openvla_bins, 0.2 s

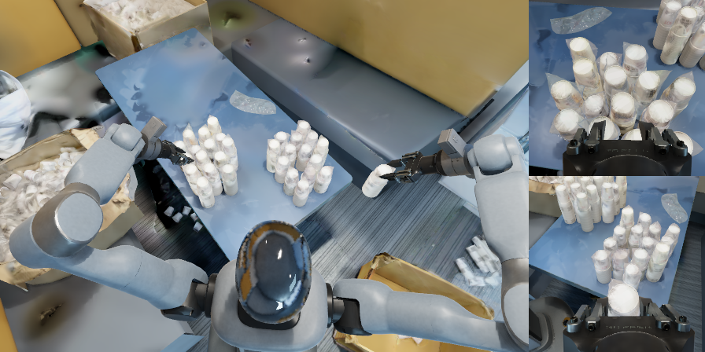R 363 -13 951, -54 12 83, 48 -77 42, 40. L -271 -70 1112, 35 8 93, 71 63 -32, 47. Camera 1170, 1 -47 -88

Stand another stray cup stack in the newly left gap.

128 128 128 128 128 128 60 126 117 134 126 130 138 116
